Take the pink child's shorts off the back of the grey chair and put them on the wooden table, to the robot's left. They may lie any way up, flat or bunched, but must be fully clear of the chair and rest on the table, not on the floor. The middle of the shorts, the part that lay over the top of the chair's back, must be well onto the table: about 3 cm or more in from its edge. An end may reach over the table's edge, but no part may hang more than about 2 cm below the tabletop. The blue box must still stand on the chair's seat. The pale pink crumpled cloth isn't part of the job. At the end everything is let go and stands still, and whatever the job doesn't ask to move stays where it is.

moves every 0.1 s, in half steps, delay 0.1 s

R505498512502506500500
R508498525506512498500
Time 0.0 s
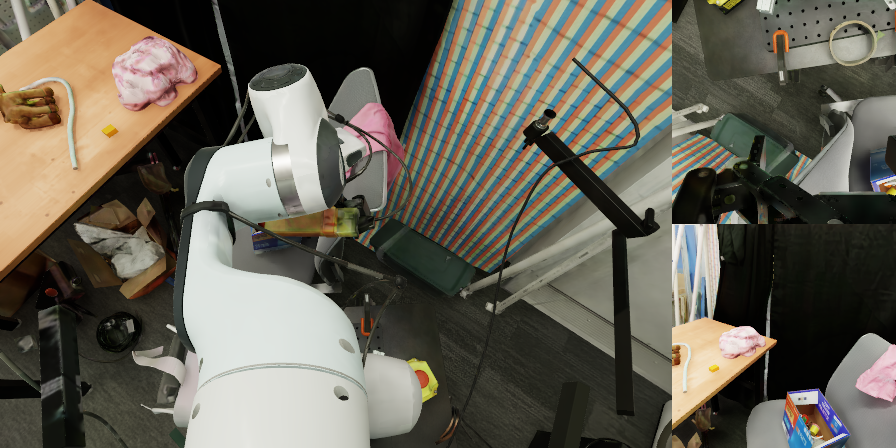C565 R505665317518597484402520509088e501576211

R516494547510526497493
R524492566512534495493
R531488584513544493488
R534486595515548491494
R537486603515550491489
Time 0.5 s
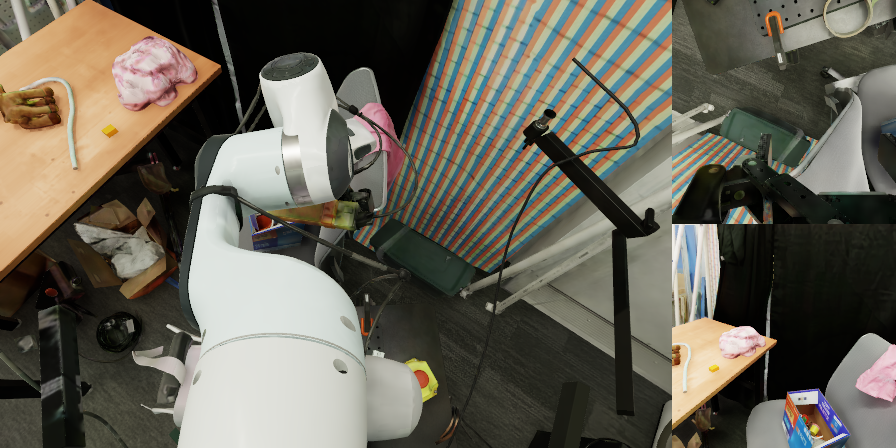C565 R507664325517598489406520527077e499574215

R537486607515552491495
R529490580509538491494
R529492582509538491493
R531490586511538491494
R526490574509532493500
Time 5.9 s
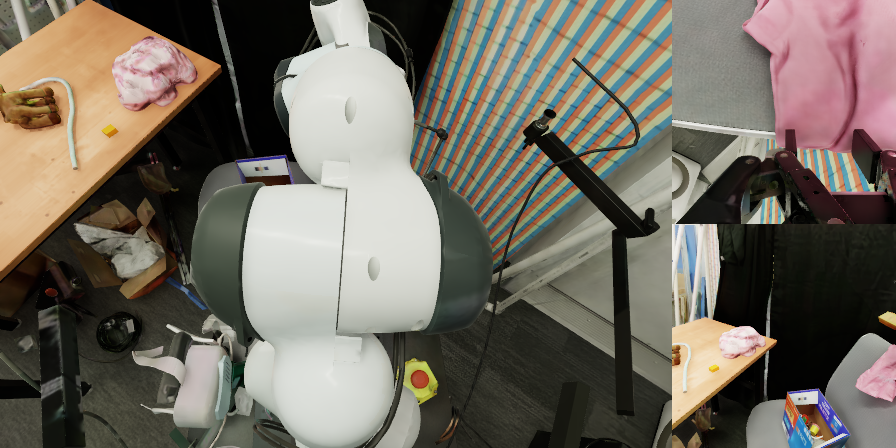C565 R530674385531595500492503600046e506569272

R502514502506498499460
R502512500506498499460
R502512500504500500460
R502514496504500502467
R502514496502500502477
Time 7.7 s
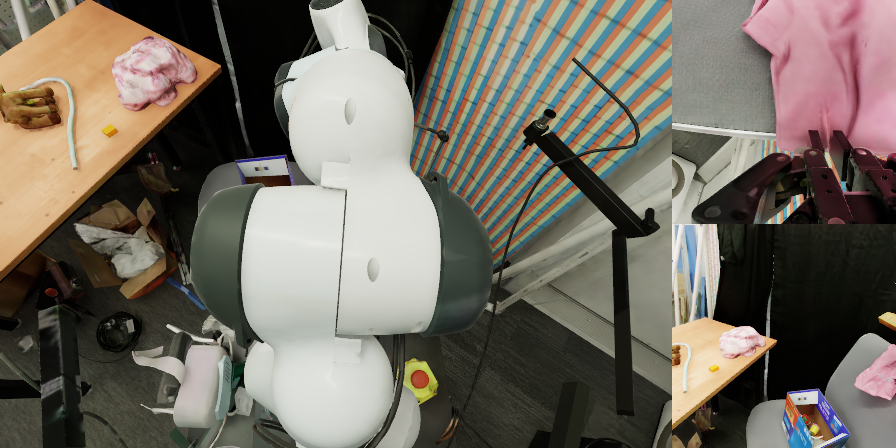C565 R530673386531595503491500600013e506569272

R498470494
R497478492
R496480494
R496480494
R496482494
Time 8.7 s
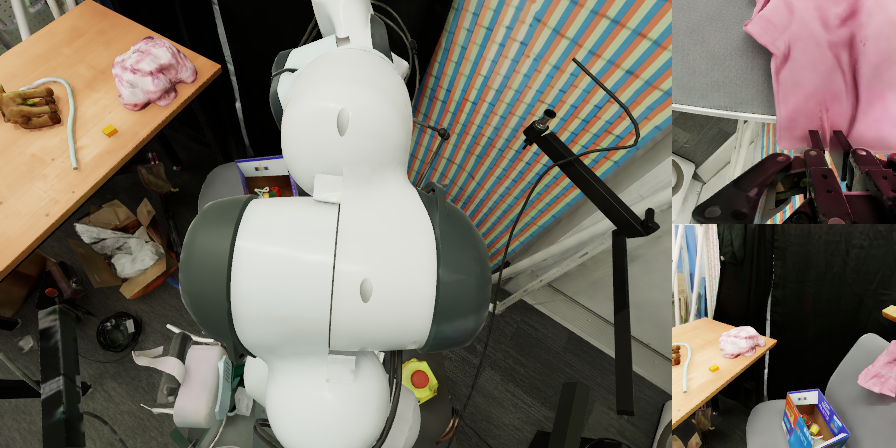C565 R530668385530595503490500600013e505568269

hold
hold
hold
hold
hold
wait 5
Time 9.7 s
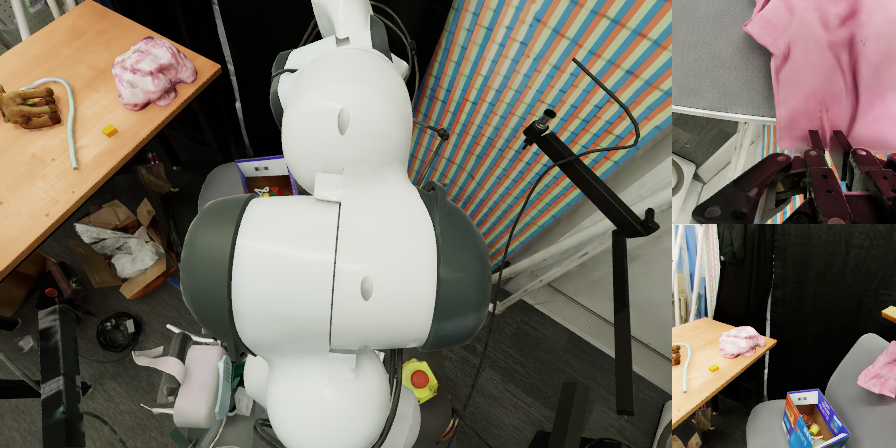C565 R530669385530595502490500600013e505568269

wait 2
R500480502
R498460502
R498432500
R496408496
R495378492
R493358491
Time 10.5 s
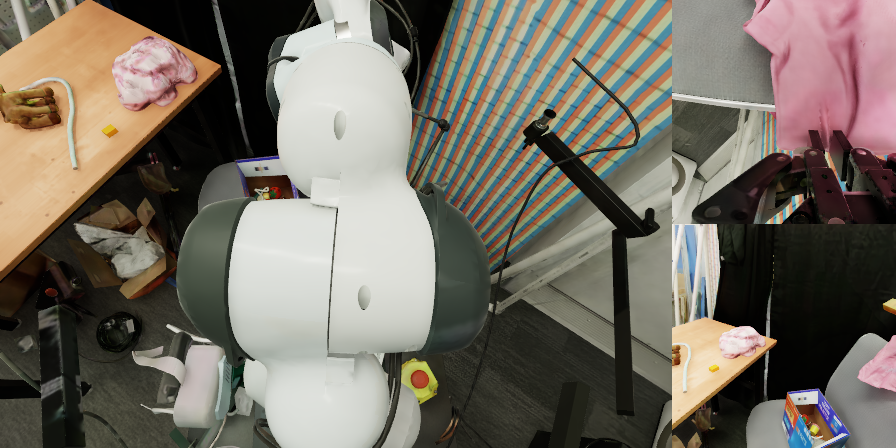C565 R530661386530595503491500600013e505568268

R491346491
R491342491
R479348490
R469352491
R439376487498494504490
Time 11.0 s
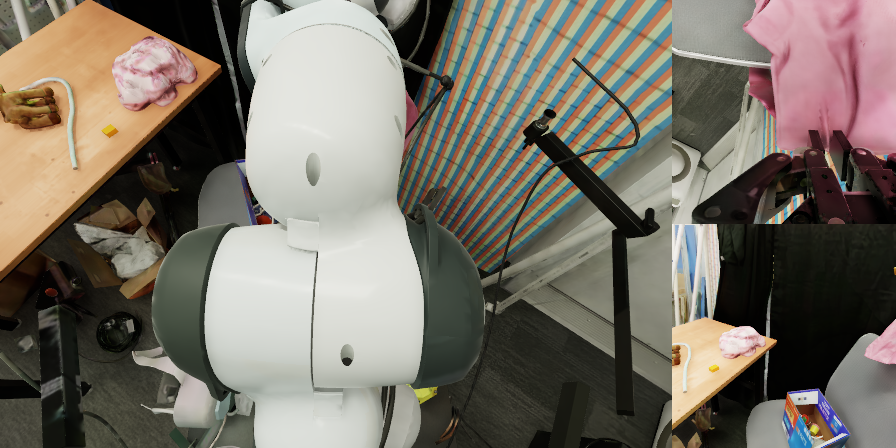C565 R528634385531595503491499600013e502567263

R412394483499488510490
R398434480499484512490
R398464478499484512490
R406486478499484512490
R410500475499484510490
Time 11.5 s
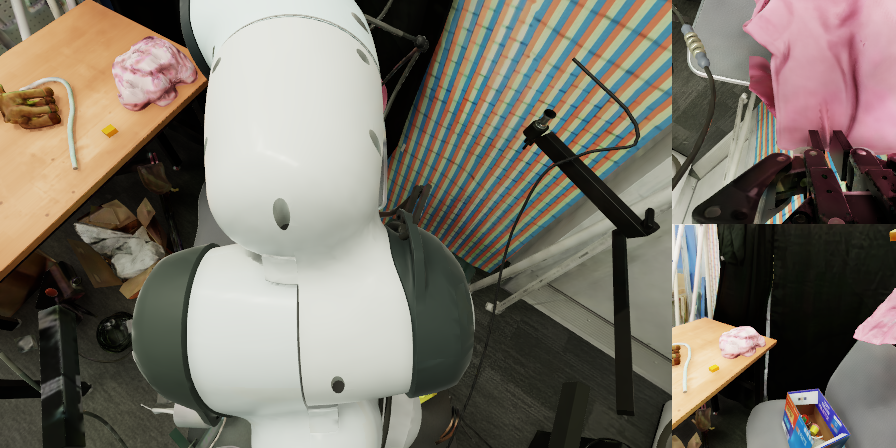C565 R511619383524597506485498599013e500567260

R412508475501486510490
R413514471501486508490
R413516469501486508490
R411516471503486508490
R414516475505488510490
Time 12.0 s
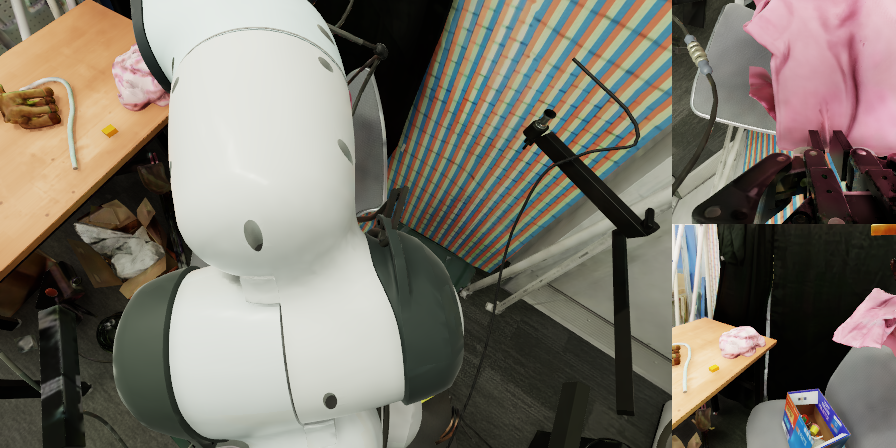C565 R493620380517598506476498597013e499566258

R412518477505488510490
R414518477505488510490
R414518479505488510490
R412518479507488509490
R412518481507490509490
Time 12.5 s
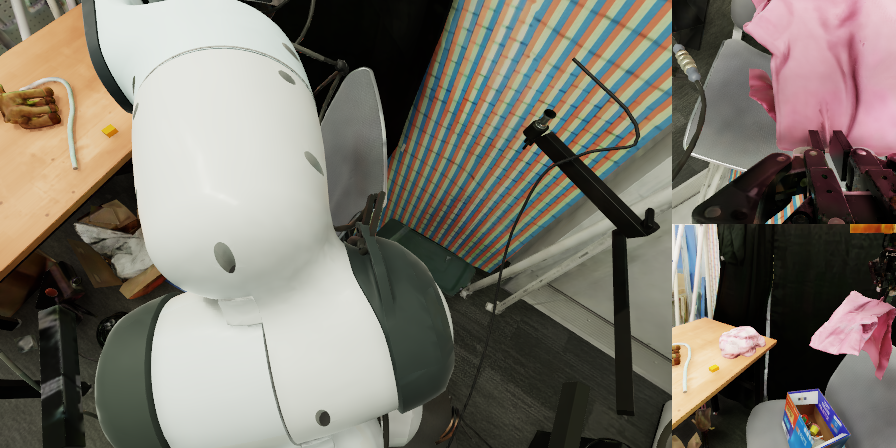C565 R475623376509599507468496594013e497566255

R414518481507490509490
R414518479505490510490
R412520479505492510490
R412520481505492510490
R412520483507492509490
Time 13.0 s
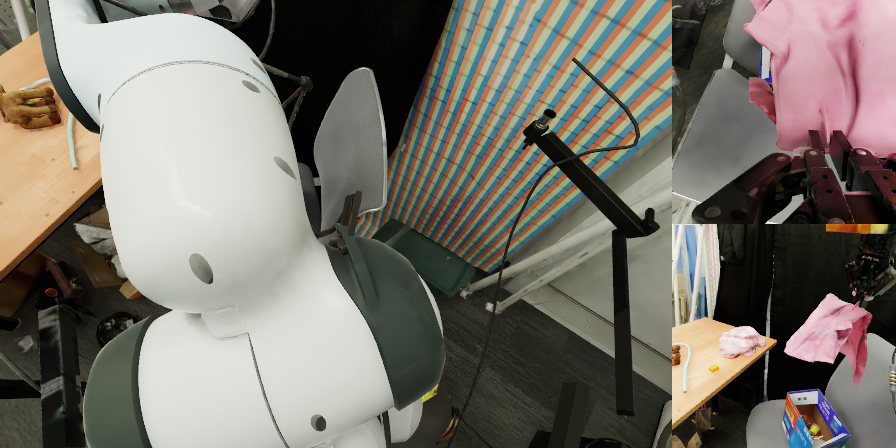C565 R457626372502600509459493591013e496566254

R410520483507492509490
R412520485505492510490
R410520485505492510490
R409520488505492512490
R407522490503492512490
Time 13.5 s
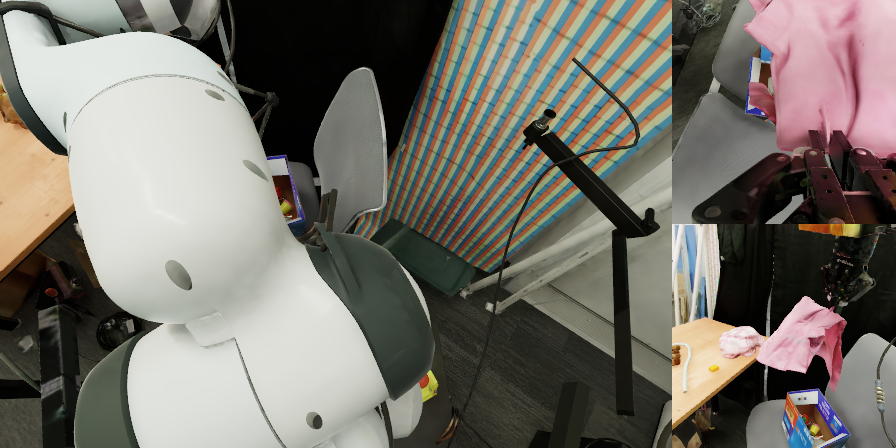C565 R440628368495599510453489587013e494566253

R405522492503492512490
R405524492503492512490
R405522492503492512490
R403520492503492512490
R403520492503492512490
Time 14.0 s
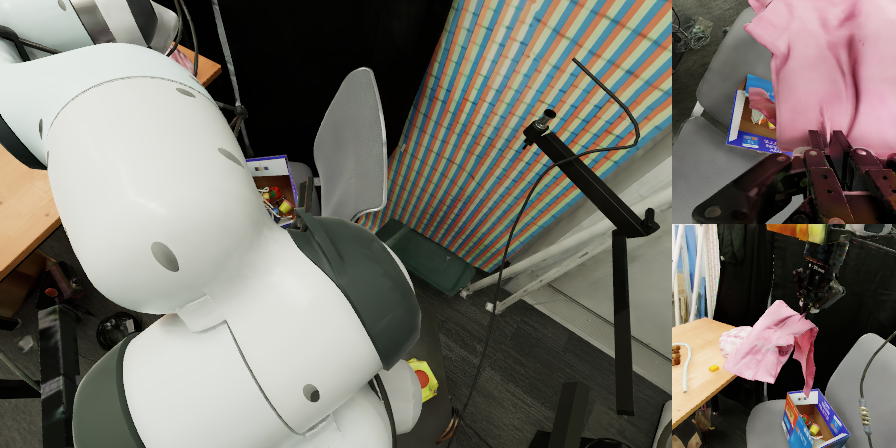C565 R422631365488599510446485583013e493567255

R401518494501492514490
R399516494501492514490
R397514497501492514490
R397512497501492514490
R397512497501492514490
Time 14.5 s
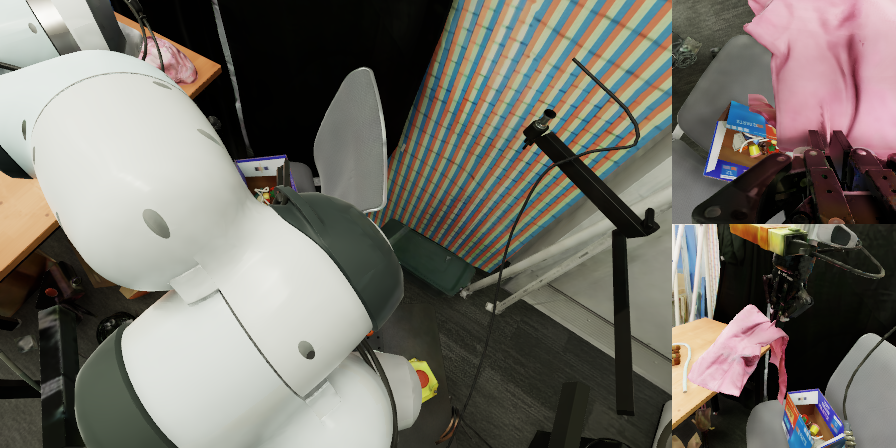C565 R405635361481598510441480578013e492567260

R395512497501492514490
R397512497501492514490
R398514499501492514490
R398514499503492512490
R398514501503492512490
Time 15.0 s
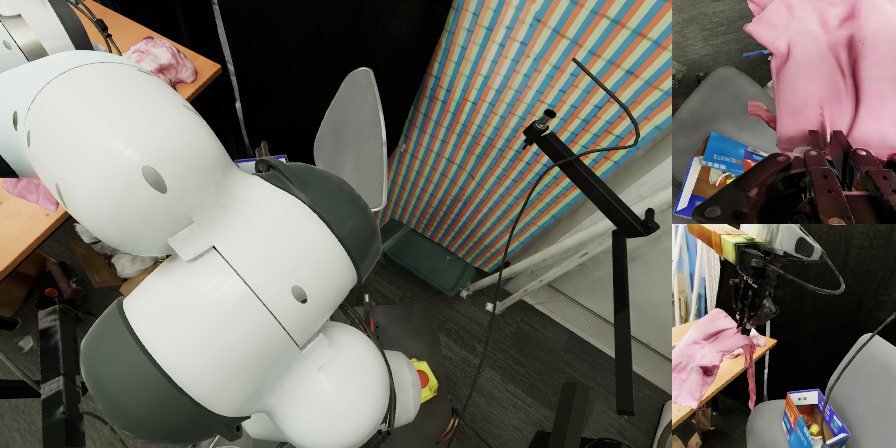C565 R387638357472596508437476574013e489569266

R398512501503490512490
R396512501503490512490
R396510503503490512490
R394510503503492512490
R394510503503492512490
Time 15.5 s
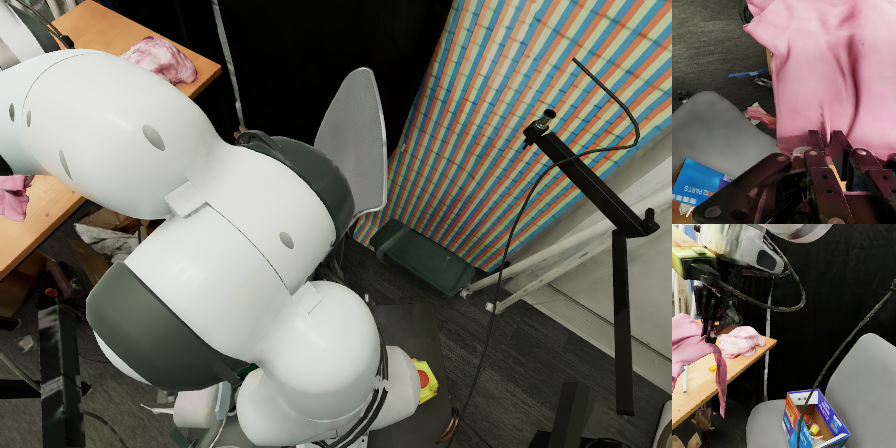C565 R369641354466594506433471568013e485572275

R394510503503492514490
R392510501503490514490
R392508501503490514490
R392508501503490514490
R392506501503492514490
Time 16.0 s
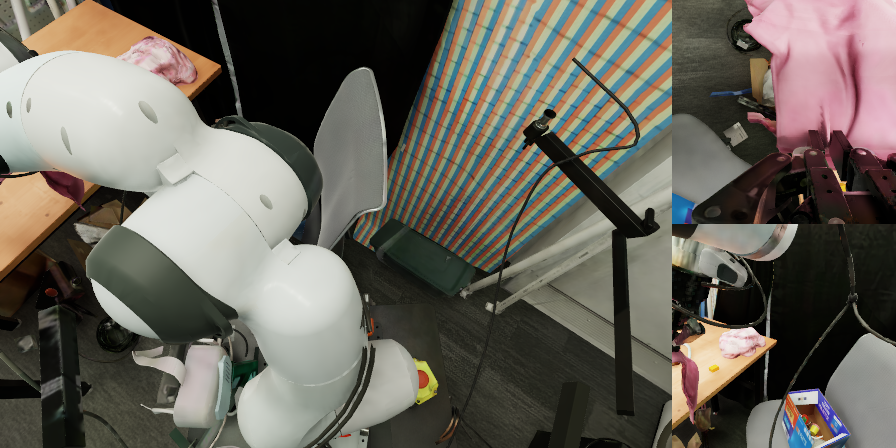C565 R352644350460591503429467562013e479578284

R390506501501492514490
R392506503501492514490
R392506505503492514490
R390508507503492516490
R392506507503492516490
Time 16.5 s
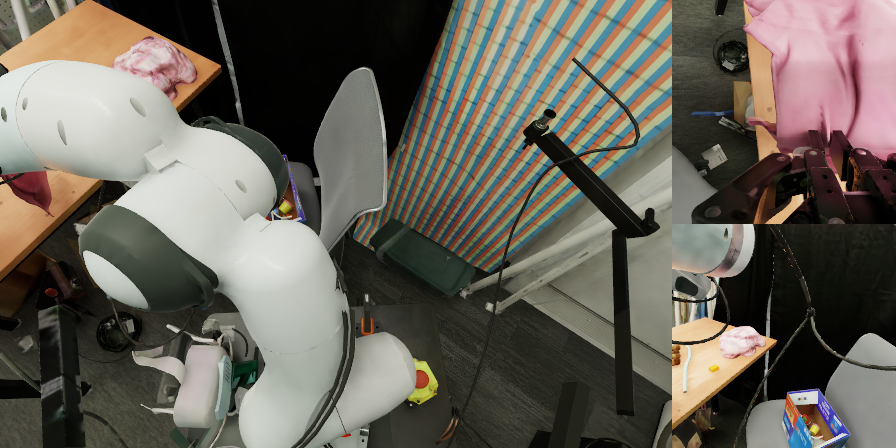C565 R334647346454589500427462557013e470586291

R390508507503492516490
R390508509503490516490
R391508511505490516490
R406528528505490514490
R423546545507492511490
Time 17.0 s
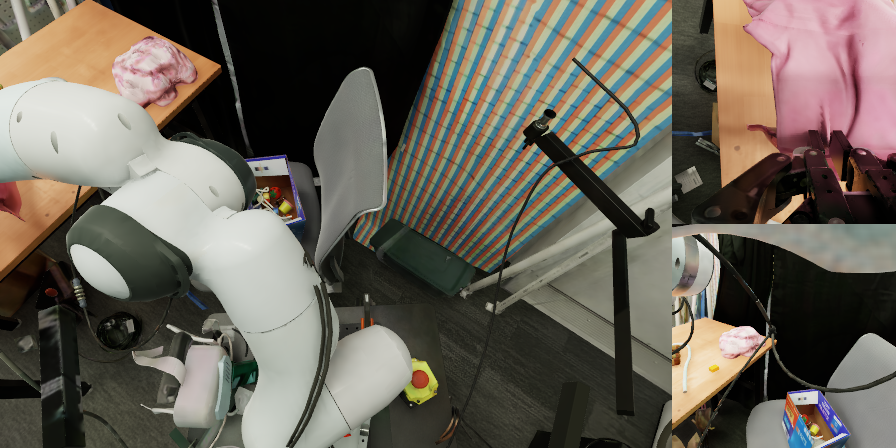C565 R316651343448585496426457552013e459597295

R442554555507494509490
R471558567506496505490
R494560575506500503490
R510560575506502501490
R522560576506504499490
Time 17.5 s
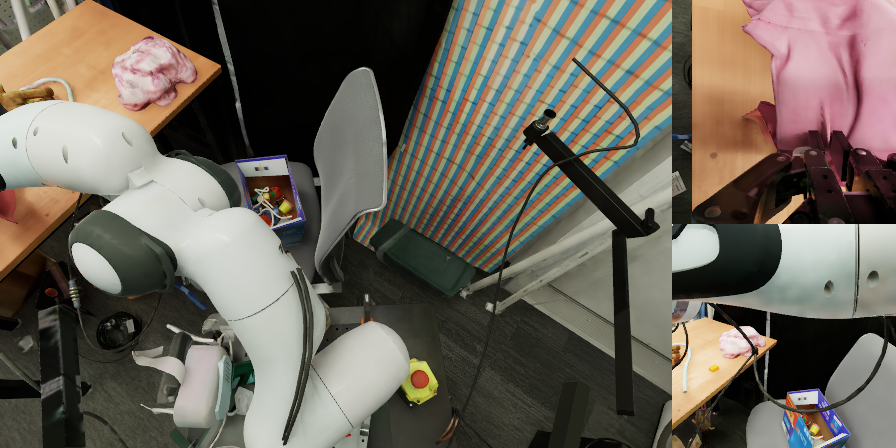C565 R310663350447584495425455549013e452609299

R528560574506502499490
R532560574506502499490
R532562572506502499490
R534566571506502499490
R534566567508502497490
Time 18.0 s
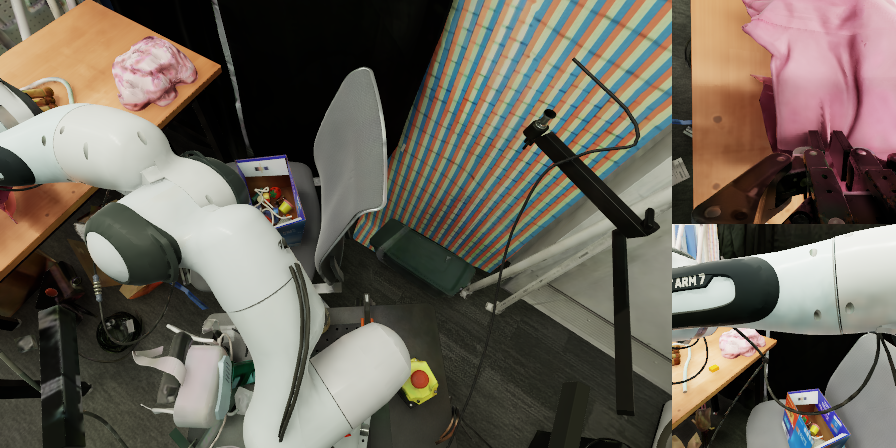C565 R315676361449586497424457549013e452614303

R534566567508502497490
R531560564508504497490
R527552560506504499490
R523540554506502501490
R518530549506502501490
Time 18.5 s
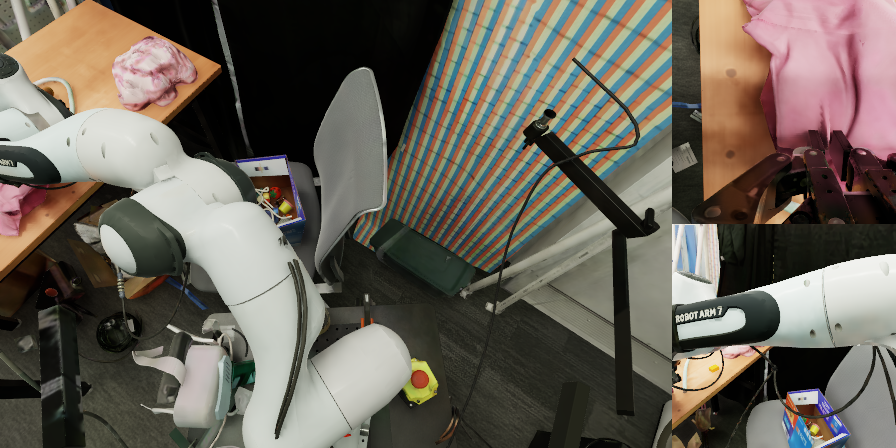C565 R322690370452588498424459550013e453619306

R514522545506502501490
R513518539
R511514535
R511512533
R511510533
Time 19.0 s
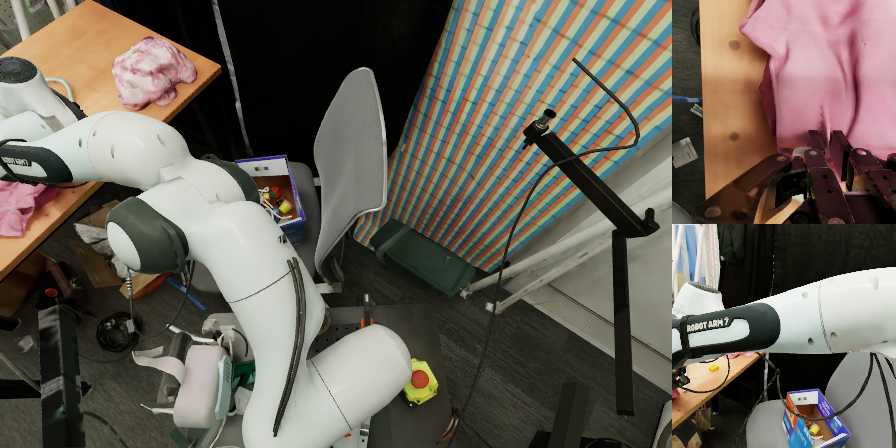C565 R324695374452588499424459550013e453622308

R511510531
R511510531
R508506529506500499490
R506502526
R506500524
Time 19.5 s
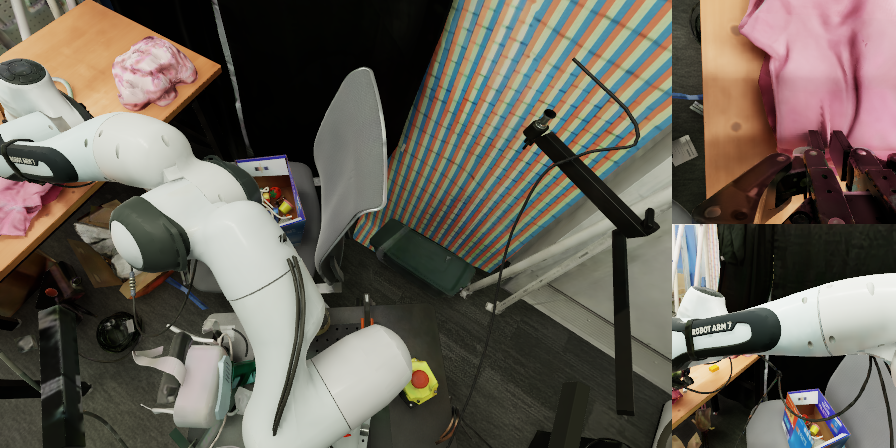C565 R325697376452588499424459550013e453624309

R506498520
R506496520
R503498516
R503498512
R501500506
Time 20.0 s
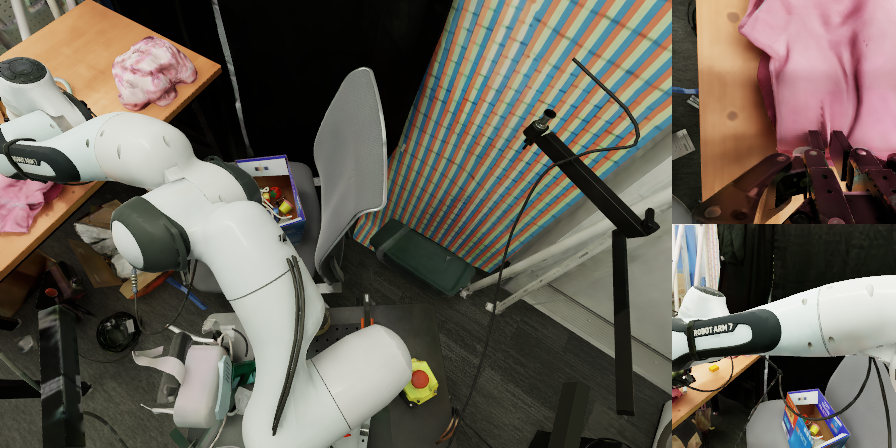C565 R326697378452588501424458549013e453624309

hold
hold
hold
hold
hold
R500500498498500500533
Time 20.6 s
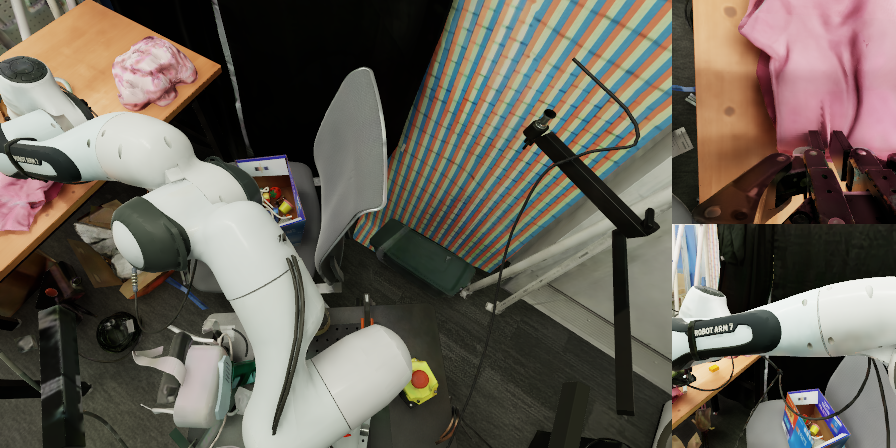C565 R326697379452588502424458549013e453625309

R500500498498500500533
R500500498498500500532
R500500496498500500523
R500498496500500500514
R500496496
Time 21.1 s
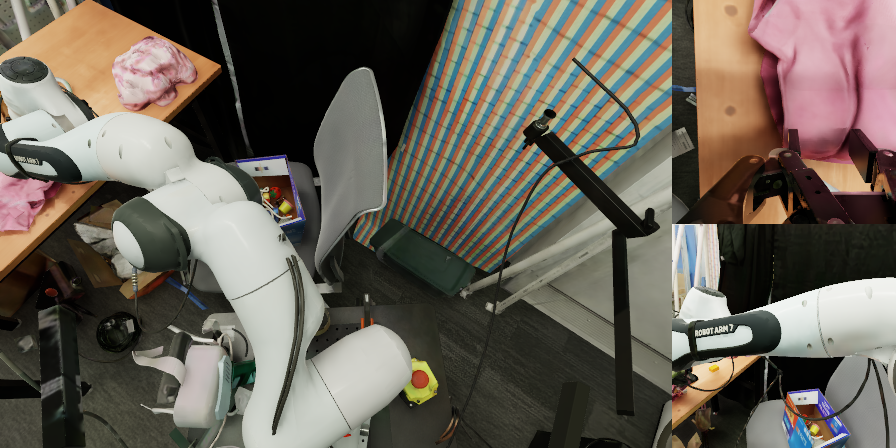C565 R326698379452588502424458549044e453625309

R500496496
R500496498
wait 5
R510480499
R516462499
R530428497
R546402494
